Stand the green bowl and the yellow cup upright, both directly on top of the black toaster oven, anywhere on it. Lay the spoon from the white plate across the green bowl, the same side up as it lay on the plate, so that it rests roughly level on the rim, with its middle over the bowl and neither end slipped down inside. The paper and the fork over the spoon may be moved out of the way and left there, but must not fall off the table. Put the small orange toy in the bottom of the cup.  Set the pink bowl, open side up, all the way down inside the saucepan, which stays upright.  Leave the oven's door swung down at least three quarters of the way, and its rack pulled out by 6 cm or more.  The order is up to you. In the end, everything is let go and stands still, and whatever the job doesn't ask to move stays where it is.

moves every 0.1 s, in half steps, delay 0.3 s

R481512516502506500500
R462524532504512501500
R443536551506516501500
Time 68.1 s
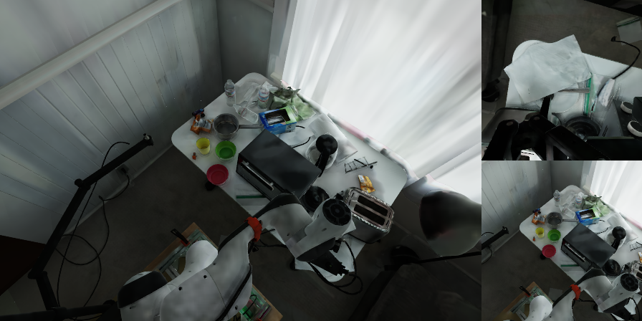C563 R565736287509599495412510547088e452662233

R431542559508520500500
R427544562510520498500
R427544562512522498500
R427542560512522498500
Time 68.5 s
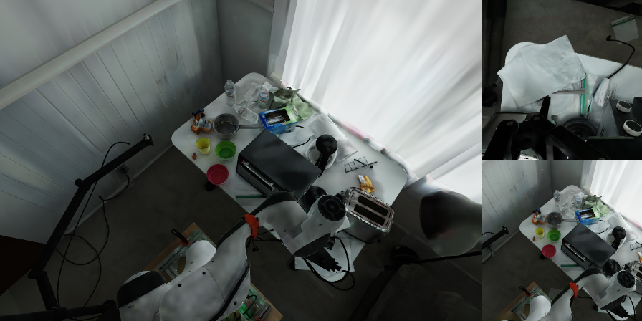C563 R561739290507600495414509550088e452662234

R429542560512522498500
R429542560512522498500
R431544559512522498500
R431544559512522498500
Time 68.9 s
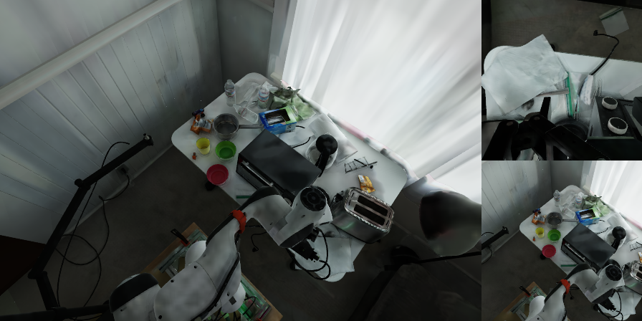C563 R551745299505600496419506559088e449663233

R431544559512522498500
R431544559512524498492
R431544559512524498492
R430542557510524498486
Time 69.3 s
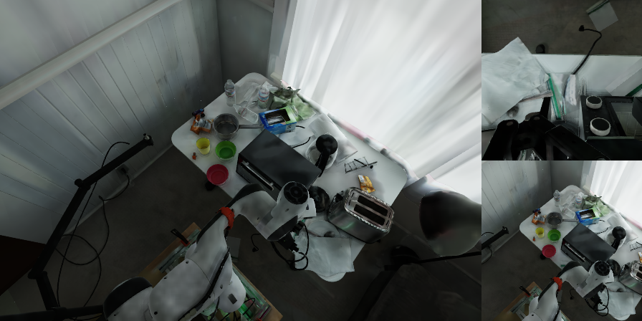C563 R539752308504600500427503568088e446665231

R432542557510522500492
R432542557510522500487
R432544559510522500493
R432544559510524500488
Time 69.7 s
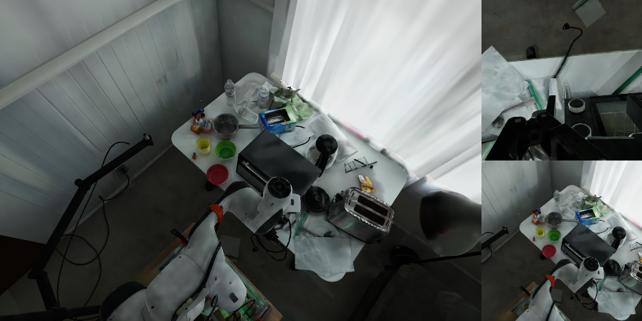C563 R529759317504600502434500575075e445666230

R434546558510524500493
R434548558509524502487
R434548558509522502492
R435548560507522505487
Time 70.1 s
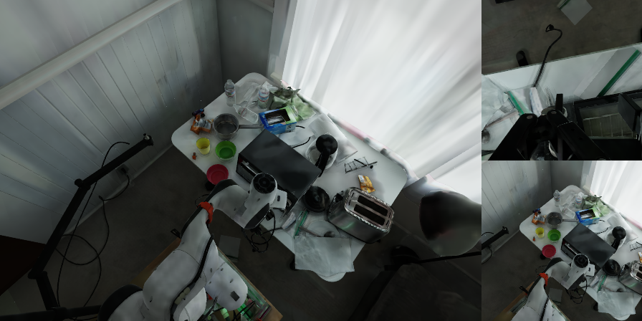C563 R518764326503600506443497582061e446666230

R435548560507522505493
R435548560507524505487
R433550561507524505492
R433550561507522505494
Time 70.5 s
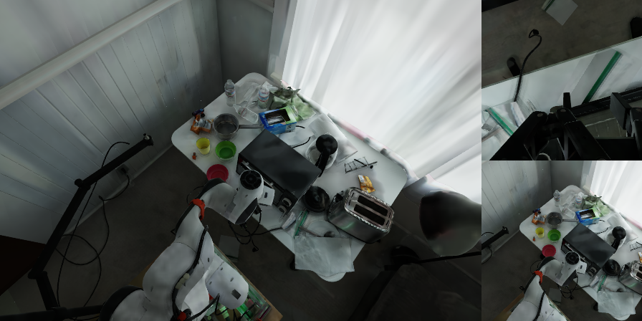C563 R508771334503600509451493587046e448664232

R433550561507522505500
R433550561507522505500
R431548563506524507500
R430546565506524507500
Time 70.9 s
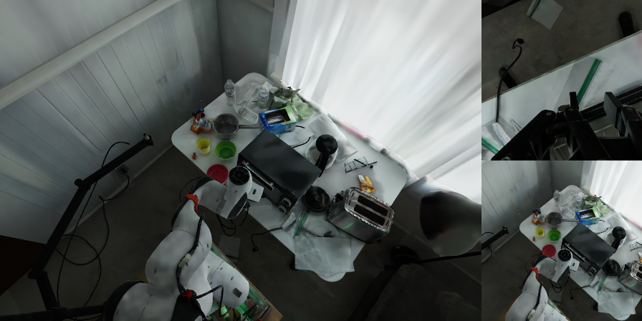C563 R499776342502599512460490591035e452661237

R428544568506522509500
R429544570506522509500
R427546570506522511500
R448534554506518509500
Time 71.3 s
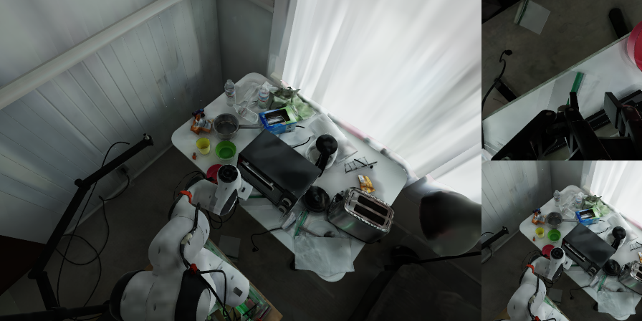C563 R488784350502599514471487595035e456658246

R451532551504516509500e521494571
R459528547504516507500
R461526547505516505500
R473518538503512505500
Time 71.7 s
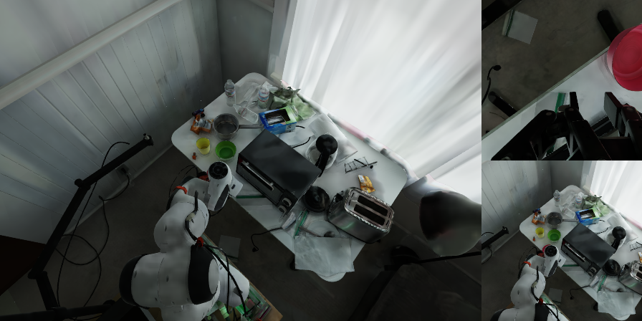C563 R479790358500599517480484597035e460655256

R478516533503510505500
R484514530503510504500
R484514530503510504500
R485512528502508502500
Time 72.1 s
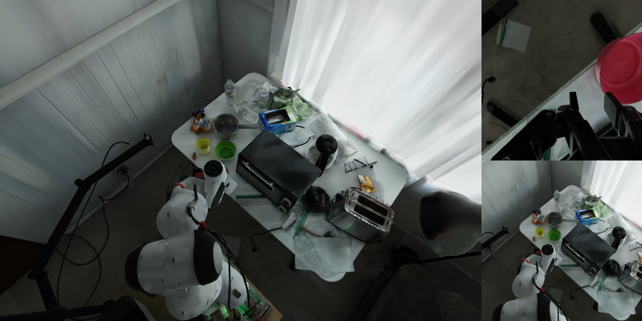C563 R473793363499598518485482597035e461655263

R487510525502508502500
R488510523502506502500
R488510523502506502500
R488510523502506502500
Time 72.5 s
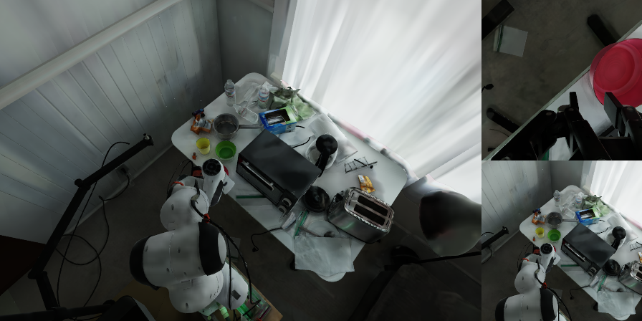C563 R470795365498598519489481598035e463655268

R494506520
R497504515
R500500512
R502500512
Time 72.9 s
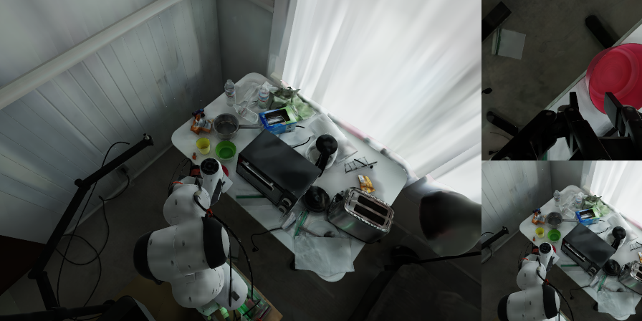C563 R468797367498598519492481598035e465655270

R502498510
R504498509
R502500508
R501500506
